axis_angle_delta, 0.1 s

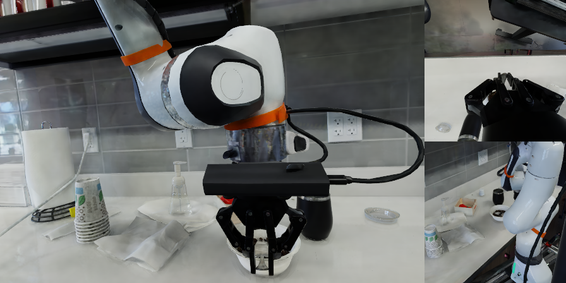R 310 -212 91, 0 0 -100, -25 97 0, 20. Camera -16 -311 322, 88 46 -10, 46 -89 -7

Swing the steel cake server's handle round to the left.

position: -0.2 0.4 1.6; rotation: 0.00 -0.03 -1.00 1.4; gripper: 0.0
